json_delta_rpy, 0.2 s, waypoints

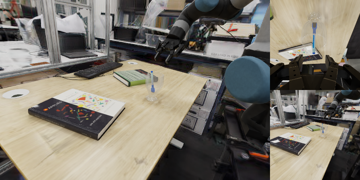R 425 -97 210, 17 62 -76, -96 27 1, 51. Camera 254 549 337, 37 -83 -42, -88 -45 11

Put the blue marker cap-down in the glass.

{"arm": {"position": {"x": 0.2, "y": -2.3, "z": 3.8}, "rotation": {"roll": -0.4, "pitch": -0.1, "yaw": 0.1}}}
